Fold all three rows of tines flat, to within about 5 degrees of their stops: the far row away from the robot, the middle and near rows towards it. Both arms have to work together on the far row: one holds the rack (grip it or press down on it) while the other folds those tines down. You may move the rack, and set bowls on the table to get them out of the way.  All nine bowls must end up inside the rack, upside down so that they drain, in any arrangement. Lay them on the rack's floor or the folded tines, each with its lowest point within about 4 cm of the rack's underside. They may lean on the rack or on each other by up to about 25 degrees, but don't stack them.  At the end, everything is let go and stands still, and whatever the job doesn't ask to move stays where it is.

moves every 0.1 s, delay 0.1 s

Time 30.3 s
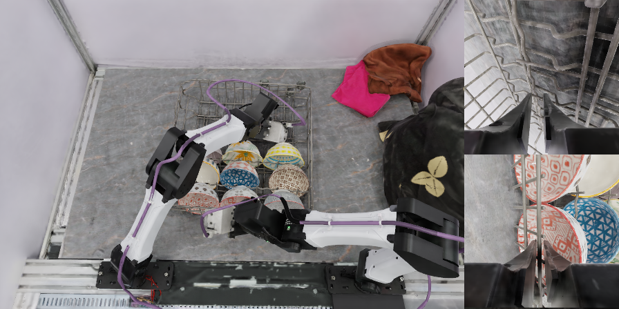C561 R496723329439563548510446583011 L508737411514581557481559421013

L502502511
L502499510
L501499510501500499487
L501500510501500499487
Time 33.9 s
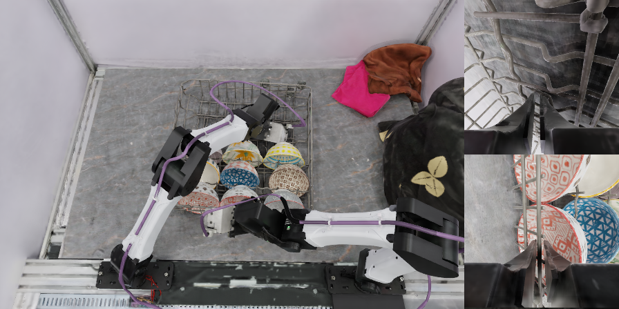C561 R496723330439563549510445583011 L509741413514582555480557420007

L496470491505500498500
L496465491505500499500
L496463492505500499500
L497462493506500499500
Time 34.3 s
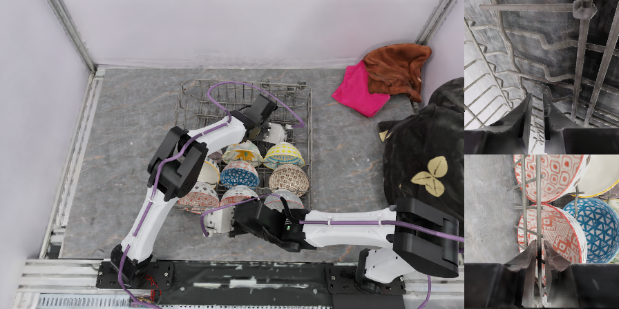C561 R496723330439563549510445583011 L509739411516581556481558421011

L497460493506501499500
L499462492505501498500
L499471490504501499500
L498481489
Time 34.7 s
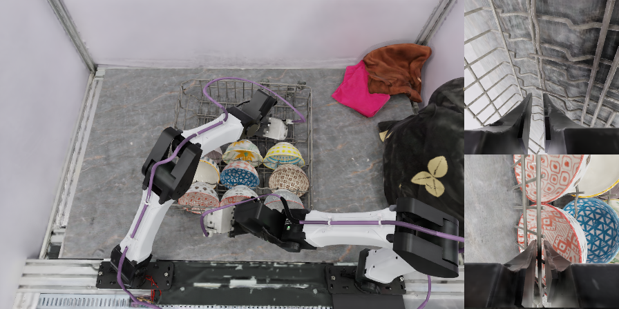C561 R496723330439563549510445583011 L508730412518578560482563424012

L497486487
L498486488
L498486488
L497487488
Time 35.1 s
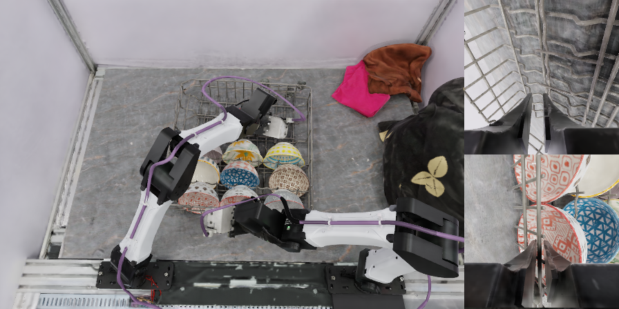C561 R496723330439563549510445583011 L508729412519577561482563425012

L497488488
L497488488
L497489490
L500493493
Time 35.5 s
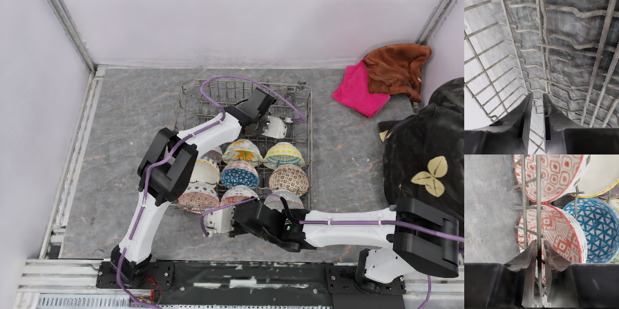C561 R496723330439563549510445583011 L507726411518577561482564425012

L501500495
L501506496
L500508498
L499506500
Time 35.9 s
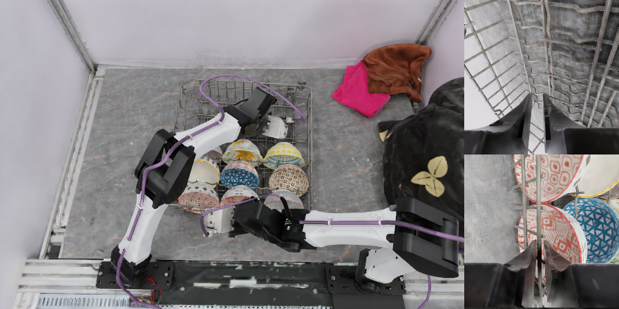C561 R496723330439563549510445583011 L507724409518577561482564425012

L500505501
L500504501
L500504501
L500504501
L500504501
L500504501
L500504501
L500504501
L500504501
L500504501
L500503501
L501502501
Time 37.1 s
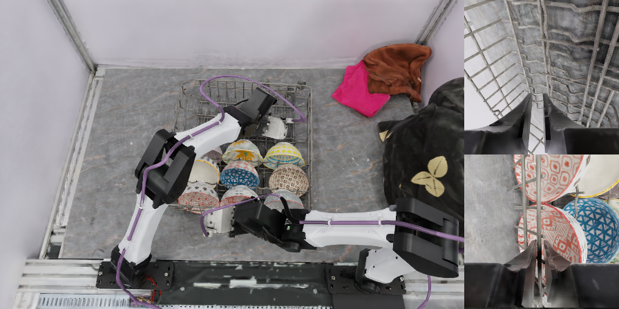C561 R496723330439563549510445583011 L507725409518577561481564425012

hold
hold
L501498501
L501498501
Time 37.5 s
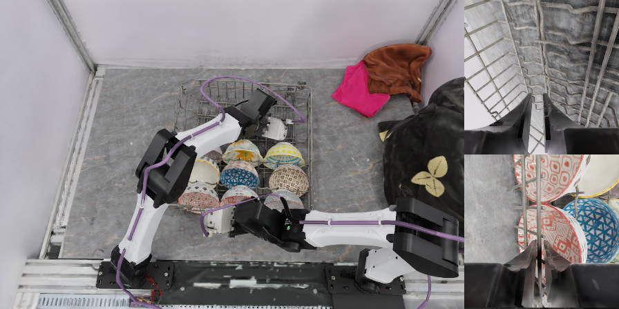C561 R496723330439563549510445583011 L507726409518578561481563425012

L501498501
L501498501
L501498501
L501498501
L501498501
L503510505498500501500
L505522509495500503500
L505524510495500503500
L502522505494500503500
L498517502495499503500
L500510507497499501500
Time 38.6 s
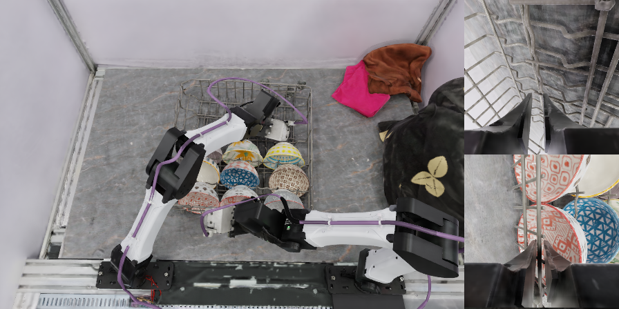C561 R496723330439563549510445583011 L509733412515580558479560423012

L501508509
L498510507
L496508504
L496503503
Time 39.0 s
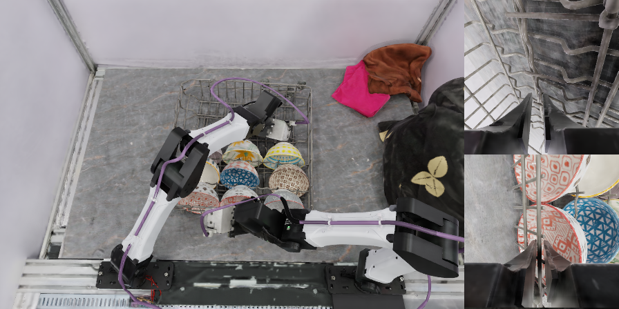C561 R496723330439563549510445583011 L511736413515580558479560422012

L497499502499499500487
L497498502499499500487
L497498502499499500492
L498497503
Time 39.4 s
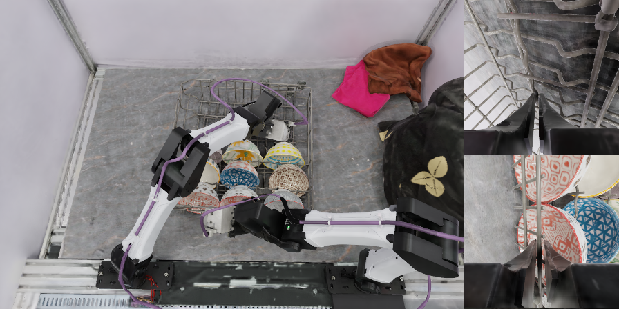C561 R496723330439563549510445583011 L510737413514581557479559422004

L498497503
L498497503
R500500498 L498497503
R500500497 L498497503
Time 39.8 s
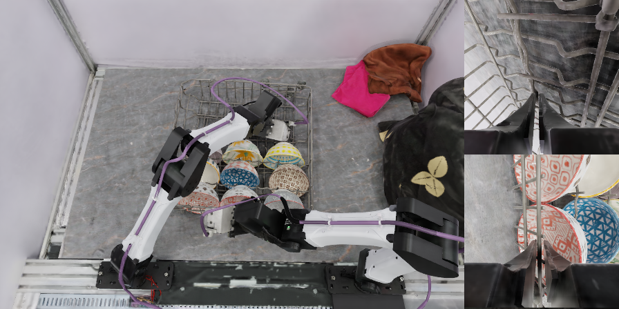C561 R496723330439563549510445583011 L510737413514581556479558421004

R499501496499499500490 L497499504
R498502494498498500490 L496502505
R497504490497497500490 L493509508
R496505487495496500490 L489516510500498500496
R496505486495495500490 L488521509499498501496
R496505486495495499490 L486526509498498501496
R496506486495495499490 L484531508497498502496
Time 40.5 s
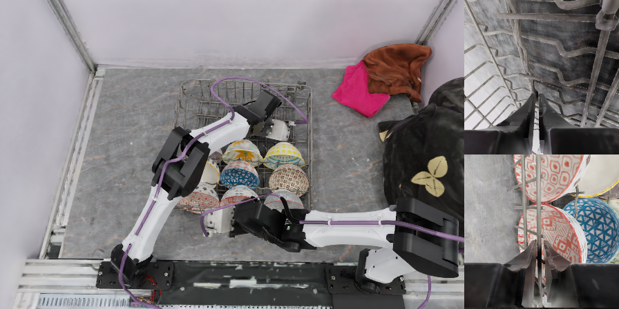C561 R496723330439563549510445583011 L510737413514582556479558421004

R496505486495495500490 L482537507496497502496
R496505486495495500490 L481542506496497502496
R496505486495495500490 L480547504495498503496
R496505486495495499490 L479552502495498503496
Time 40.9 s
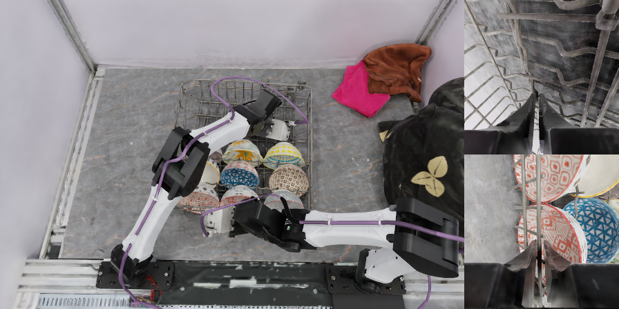C561 R496723330439563549510445583011 L510737413514582555479557421004

R496505486495495500490 L478557500494498504496
R496505486495495500490 L477559499493498504496
R496505486495495500490 L476561497492498504496
R496505486495495499490 L476557497493498504496
R496505486495495499490 L477554497493498504496
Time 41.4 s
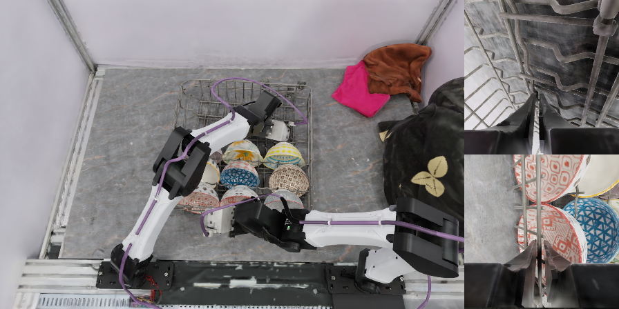C561 R496723330439563549510445583011 L510739414514582555479557421004

R497504489496496500490 L482539500496498503496
R497503491497497500490 L487524504499498502496
R498503493497498500490 L490516506501498501496
R499501496499499500490 L494508504502499500496
R500500499500500500490 L498499503503500500496
R500500500 L498499503503500500514
L498499502503500500510
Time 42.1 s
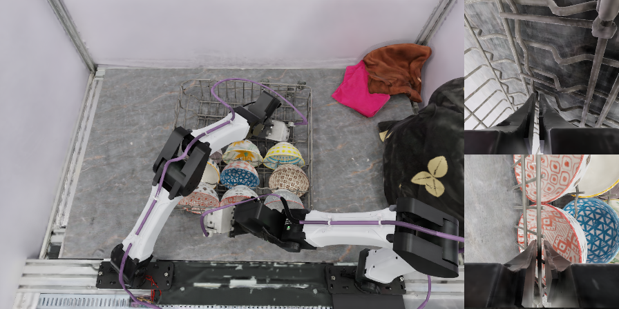C561 R496723330439563549510445583011 L510739414515582555480557421004

L497492498503500499509
L496488490
L496479486502501500500
L497469485503501499500
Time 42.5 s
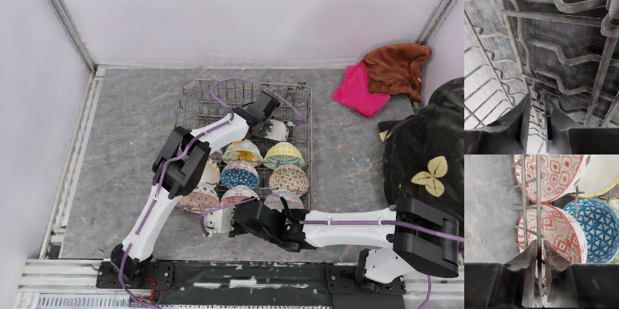C561 R496723330439563549510445583011 L510740414515581556480558421015

L500460487505501497500
L501462488505501497500
L501470488504502498500
L501478488503502499500
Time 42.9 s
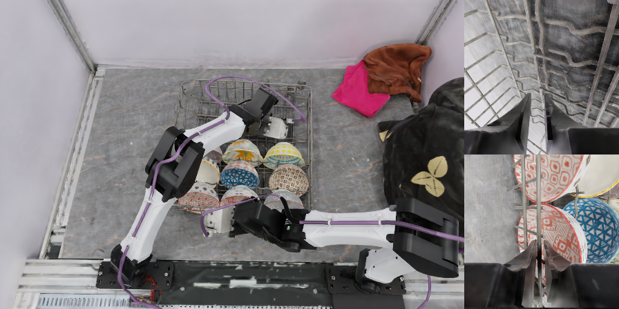C561 R496723330439563549510445583011 L509732413517579559481561423014

L501483487
L502484488
L502482488502502499500
L502480488503501499500
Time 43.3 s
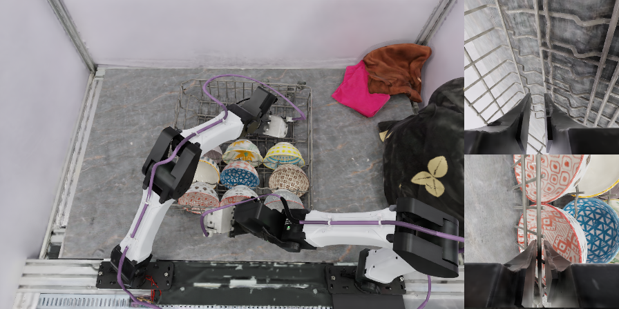C561 R496723330439563549510445583011 L508729413517578560482562424014

L502480488502501499500
L502482489
L502486490
L502488490
